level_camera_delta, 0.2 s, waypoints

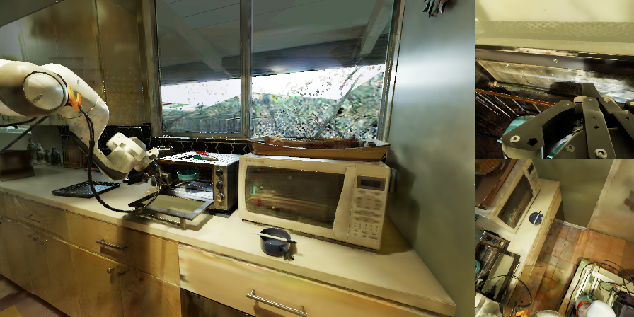R -335 305 942, 55 73 40, -79 28 55, 0. Camera 431, 0 17 99, 100 0 0

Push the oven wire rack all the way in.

R512494543502498501500
